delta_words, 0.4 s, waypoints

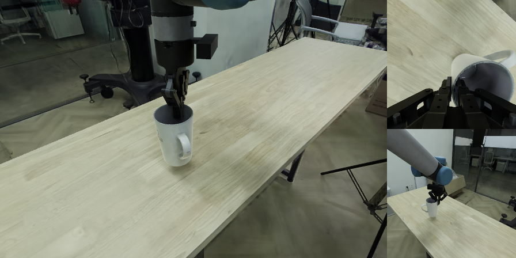R -41 263 420, -1 100 -6, -22 -6 -97, 6. Camera 408, -2 60 80, 100 3 0

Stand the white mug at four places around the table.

R right 76 down 21 away 43 ccw 24 close 6
